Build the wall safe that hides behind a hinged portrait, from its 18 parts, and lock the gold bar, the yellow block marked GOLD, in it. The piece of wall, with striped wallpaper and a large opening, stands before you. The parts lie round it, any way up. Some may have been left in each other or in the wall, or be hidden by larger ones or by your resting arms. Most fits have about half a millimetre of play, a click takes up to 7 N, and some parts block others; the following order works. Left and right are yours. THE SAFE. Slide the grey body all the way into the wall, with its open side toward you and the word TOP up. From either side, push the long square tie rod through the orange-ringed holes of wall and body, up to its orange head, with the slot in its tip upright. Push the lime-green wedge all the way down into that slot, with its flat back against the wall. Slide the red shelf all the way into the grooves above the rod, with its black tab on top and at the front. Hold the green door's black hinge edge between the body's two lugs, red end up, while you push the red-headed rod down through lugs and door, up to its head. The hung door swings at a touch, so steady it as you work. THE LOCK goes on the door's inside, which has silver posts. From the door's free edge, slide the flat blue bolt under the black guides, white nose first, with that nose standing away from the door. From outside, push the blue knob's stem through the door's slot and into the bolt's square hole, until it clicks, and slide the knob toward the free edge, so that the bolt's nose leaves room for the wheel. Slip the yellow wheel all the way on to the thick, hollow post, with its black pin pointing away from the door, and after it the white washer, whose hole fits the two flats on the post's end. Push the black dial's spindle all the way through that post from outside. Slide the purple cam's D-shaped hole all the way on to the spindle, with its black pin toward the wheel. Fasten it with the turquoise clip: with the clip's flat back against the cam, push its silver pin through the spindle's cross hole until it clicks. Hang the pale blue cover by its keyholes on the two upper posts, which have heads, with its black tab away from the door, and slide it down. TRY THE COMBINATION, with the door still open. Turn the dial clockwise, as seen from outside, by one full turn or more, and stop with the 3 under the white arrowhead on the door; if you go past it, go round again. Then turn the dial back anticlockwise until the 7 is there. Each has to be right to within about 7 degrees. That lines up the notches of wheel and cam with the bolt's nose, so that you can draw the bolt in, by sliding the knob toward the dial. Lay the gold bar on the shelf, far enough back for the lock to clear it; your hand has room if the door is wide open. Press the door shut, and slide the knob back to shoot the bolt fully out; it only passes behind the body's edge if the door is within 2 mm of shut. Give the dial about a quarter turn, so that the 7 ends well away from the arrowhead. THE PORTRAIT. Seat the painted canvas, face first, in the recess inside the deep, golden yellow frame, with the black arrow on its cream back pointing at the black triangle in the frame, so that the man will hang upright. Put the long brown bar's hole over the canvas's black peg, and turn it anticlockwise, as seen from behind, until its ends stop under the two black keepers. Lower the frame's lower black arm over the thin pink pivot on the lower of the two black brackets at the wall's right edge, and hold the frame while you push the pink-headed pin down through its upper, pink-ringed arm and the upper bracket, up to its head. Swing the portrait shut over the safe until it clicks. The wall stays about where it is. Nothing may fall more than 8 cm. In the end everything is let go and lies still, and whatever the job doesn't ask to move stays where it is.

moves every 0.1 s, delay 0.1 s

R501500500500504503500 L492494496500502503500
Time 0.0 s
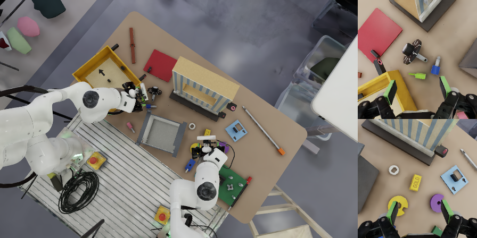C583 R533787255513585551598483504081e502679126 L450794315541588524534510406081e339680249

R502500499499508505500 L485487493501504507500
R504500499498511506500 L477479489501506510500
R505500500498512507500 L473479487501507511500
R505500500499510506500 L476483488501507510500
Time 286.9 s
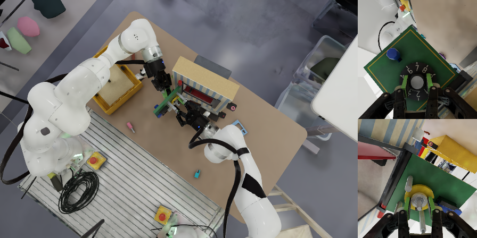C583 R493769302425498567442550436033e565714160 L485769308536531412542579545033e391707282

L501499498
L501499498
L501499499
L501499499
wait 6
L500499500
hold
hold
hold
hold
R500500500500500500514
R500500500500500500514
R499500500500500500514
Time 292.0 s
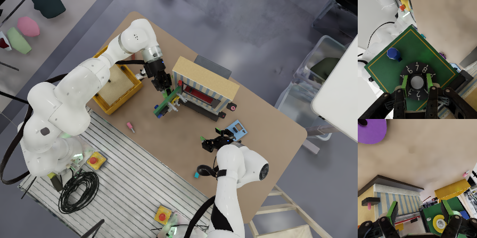C583 R533788267449573546416470455081e518682146 L485769308536531412542579545033e391707282

R524515482484510496500
R523515484484510495500
R523515485486511495500
R521515486486511494500e486501512
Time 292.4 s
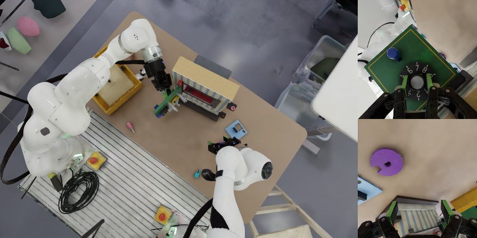C583 R543795259460585535409467476081e516682147 L485769308536531412542579545033e391707282

R520514487486511494500
R512507494492506496500
R509507496493506496500e488503511
R511508494492509496500e490503509
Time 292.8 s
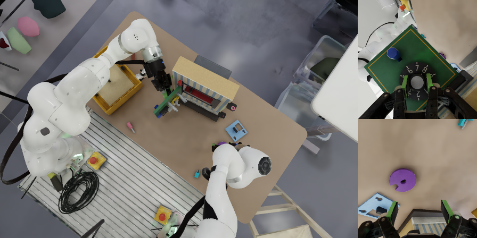C583 R549800254470592525405471493081e509683153 L485769308536531412542579545033e391707282

R512508493492507495500
R506507498493506495500
R506506499493507495500
R507506497494507495500
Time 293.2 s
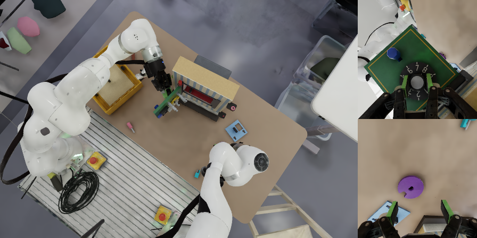C583 R553804251478596517403477507081e504684157 L485769308536531412542579545033e391707282

R504503499496505497500
R503502500496505497500
R504504500495505496500
R503506500495505495500
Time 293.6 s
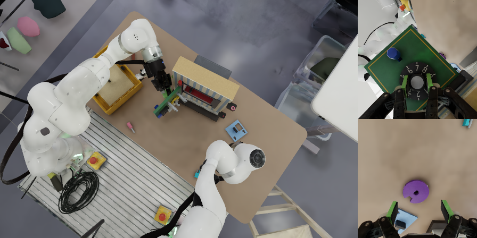C583 R555807250484598512403482517081e499686161 L485769308536531412542579545033e391707282

R502506501495506495500
R502502501497504497500
R500499502
R500497502
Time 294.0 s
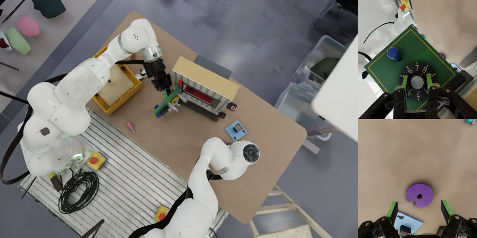C583 R556809250490599507404488524081e494688165 L485769308536531412542579545033e391707282

R500498502
R500498502
R500498502
hold
hold
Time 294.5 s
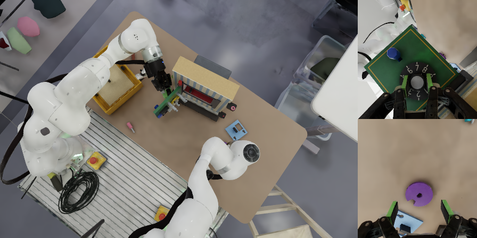C583 R556809250490599507404488524081e494688165 L485769308536531412542579545033e391707282

hold
R499509500
R498518500
R499520501
R500516502
R500507502501499500460
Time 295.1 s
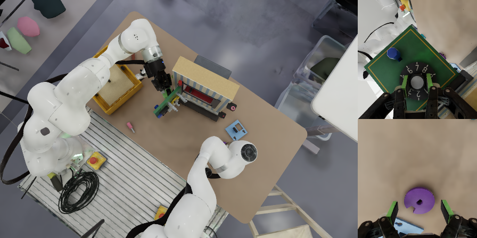C583 R555814250490599507404488524081e493690168 L485769308536531412542579545033e391707282

R502503501501499499460
R501501501501500499460
R499501501500500500460
R499501500500500500460
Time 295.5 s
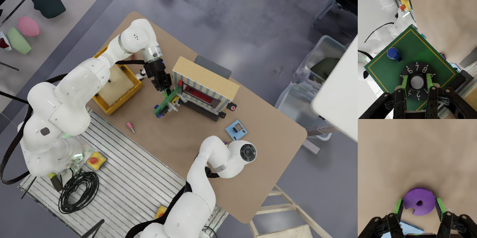C583 R555815250490599507403489523063e493691169 L485769308536531412542579545033e391707282

R500501499500500500460
R500501499500500500460
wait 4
R500496499
R500491500
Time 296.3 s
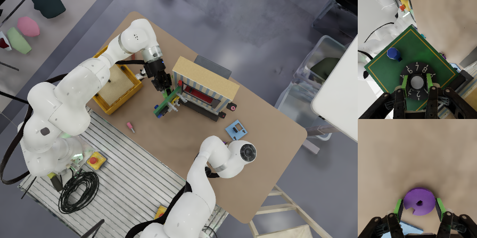C583 R555815250490599507403489523063e493690168 L485769308536531412542579545033e391707282

R500476500
R500464501
R499474500
R500492499e497499497
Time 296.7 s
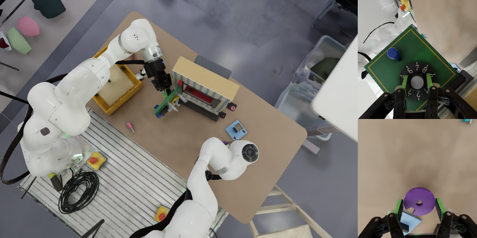C583 R555806250490599508403488523063e494688164 L485769308536531412542579545033e391707282

R501502499e493503504
R501499502
R500496502
R501496501
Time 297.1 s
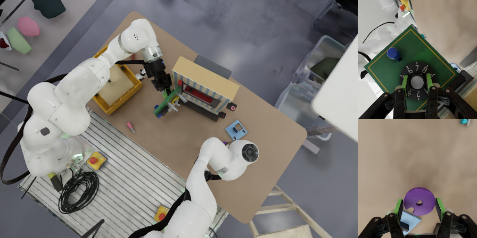C583 R555806250490599507403489523063e493688164 L485769308536531412542579545033e391707282

hold
hold
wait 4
R498496499503502503490
R496491498506504507490
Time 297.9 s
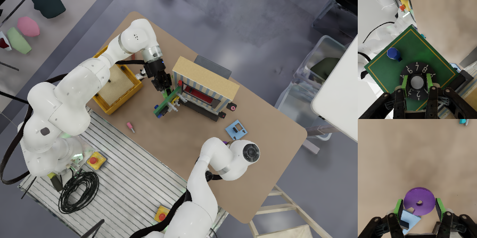C583 R555805250490599508404488523063e495687162 L485769308536531412542579545033e391707282

R490486496509505512490
R486485494511506513490e515488472
R479484493511506514490e491494479
R475482492510506513490
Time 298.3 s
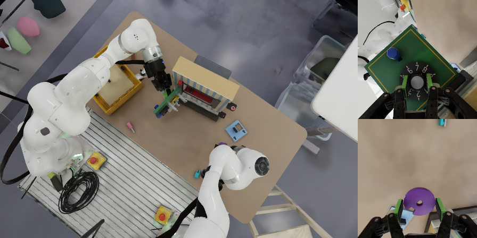C583 R550800249474594521410468529063e500683153 L485769308536531412542579545033e391707282

R472478492510506513490
R471479492510506514490
R470481495510506515490
R471480499509505515490
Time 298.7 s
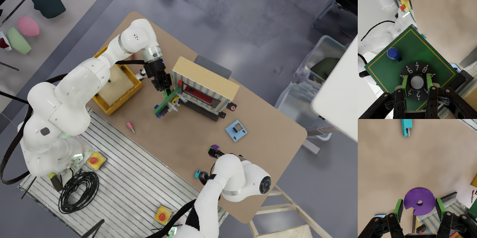C583 R538791246458583537421446531063e488683149 L485769308536531412542579545033e391707282

R471480505509505515490
R471480509509505515490
R474482515509505515490
R477483519508505515490
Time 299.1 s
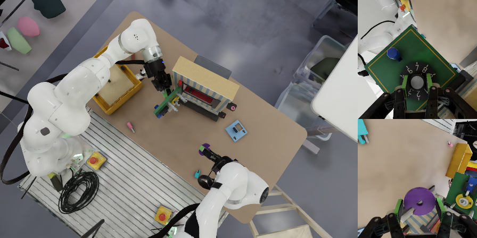C583 R526782249444566550438426528063e484683145 L485769308536531412542579545033e391707282

R487491514505503509490
R490493517504502509490
R487489525506503512490
R488491522505503510490
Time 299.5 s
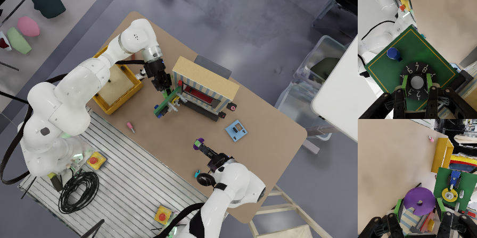C583 R519777256436552557453415524063e488682145 L485769308536531412542579545033e391707282

R492495522504503509490
R489492528505503511490
R491494528505502511490
R495496526505502510490
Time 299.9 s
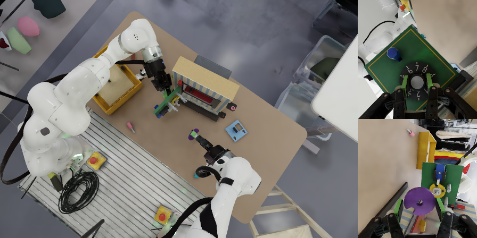C583 R514773267431537562468407519063e500681147 L485769308536531412542579545033e391707282

R492494530506502512490
R493496528505502510490
R495498527505502511490
R492495530505502514490
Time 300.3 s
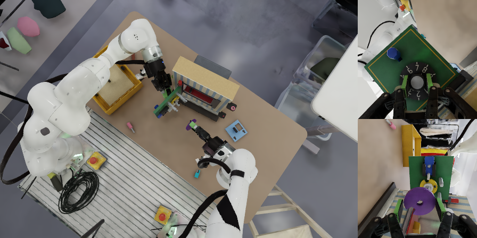C583 R511770277428520566484402513063e520683149 L485769308536531412542579545033e391707282

R492498524504501510490
R495501519503501507490
R492498517503501506490
R488498520503501507490
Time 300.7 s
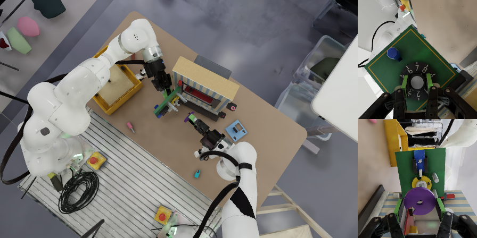C583 R507769286426505567499400507063e536689153 L485769308536531412542579545033e391707282

R494502515502501505490
R497501510
R494501508
R492502507
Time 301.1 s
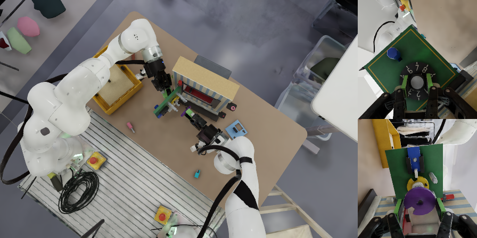C583 R504768292426499568505400505063e543693156 L485769308536531412542579545033e391707282

R496501507
R497502506
R496502506
R495502506
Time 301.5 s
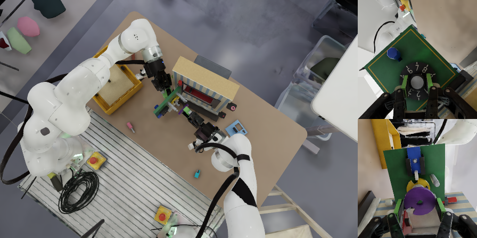C583 R501768294426499567505400505063e543694158 L485769308536531412542579545033e391707282

R497501505
R500501503
R501502501
R501502501
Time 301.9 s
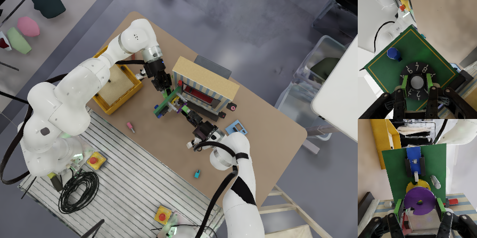C583 R500768295426500568505400505063e543694159 L485769308536531412542579545033e391707282

hold
hold
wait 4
R497500503
R495501505500501500490
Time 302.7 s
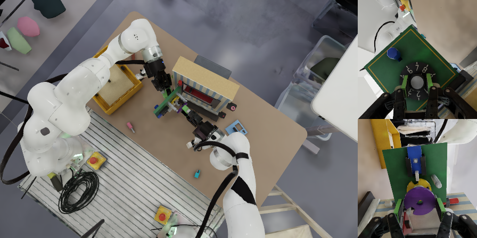C583 R500769296427499568505400505063e543695159 L485769308536531412542579545033e391707282

R494501506
R496500504500501500490
R498499503
R498500503
